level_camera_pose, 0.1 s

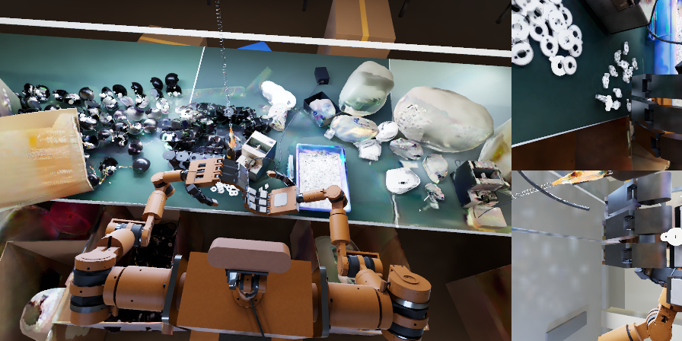R 59 1093 607, -42 -88 21, 68 -16 71, 84, tips -132 -42 140, -193 -139 124, -168 -168 123, -137 -191 114. L -124 1147 558, 23 96 -16, 75 -7 65, 105, tips -133 45 139, -201 165 111, -174 193 112, -144 216 104. Camera 1269, 2 86 52, 100 -2 0
R515773402458412521568484571084t500500500i500500500m500500500r500500500 L469787390523596484575493565105t500500500i500500500m500500500r500500500

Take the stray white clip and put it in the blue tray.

R514774402458412522568485571082r501501500 L469787390523596484576493565104t500501500i501500500m501499500
